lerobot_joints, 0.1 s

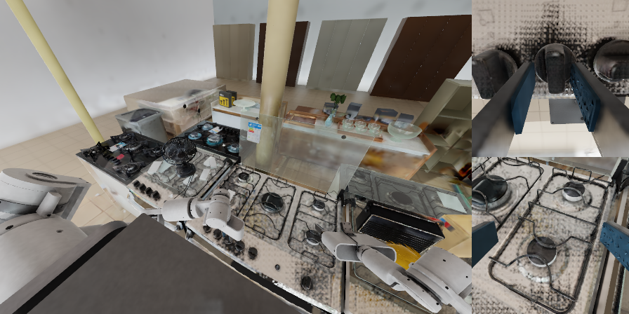R joints -45 67 27 -107 16 69 46, 515 -144 168, 70 32 -64, 41 -91 0, 94. L joints 52 84 -28 -96 -33 107 -63, 345 233 43, 7 1 -100, -7 -100 -2, 30. Torso joints 368. Base. Head 28 38. Camera 49 25 770, 70 38 -60, 48 -88 0
{"right_j1.pos": -45.4, "right_j2.pos": 67.0, "right_j3.pos": 27.5, "right_j4.pos": -107.3, "right_j5.pos": 16.3, "right_j6.pos": 69.0, "right_j7.pos": 46.2, "right_grip.pos": 100, "left_j1.pos": 52.0, "left_j2.pos": 84.5, "left_j3.pos": -27.7, "left_j4.pos": -96.0, "left_j5.pos": -33.0, "left_j6.pos": 106.6, "left_j7.pos": -63.1, "left_grip.pos": 32, "t1.pos": 368.0, "forward.pos": 0.0, "left.pos": 0.0, "turn_left.pos": 0.0, "pan.pos": 28.0, "tilt.pos": 37.9}

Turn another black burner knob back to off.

{"right_j1.pos": -45.4, "right_j2.pos": 67.0, "right_j3.pos": 27.5, "right_j4.pos": -107.3, "right_j5.pos": 16.3, "right_j6.pos": 69.0, "right_j7.pos": 46.2, "right_grip.pos": 100, "left_j1.pos": 51.9, "left_j2.pos": 85.5, "left_j3.pos": -29.8, "left_j4.pos": -97.2, "left_j5.pos": -33.0, "left_j6.pos": 109.3, "left_j7.pos": -67.5, "left_grip.pos": 32, "t1.pos": 368.0, "forward.pos": 0.0, "left.pos": 0.0, "turn_left.pos": 0.0, "pan.pos": 27.9, "tilt.pos": 37.8}
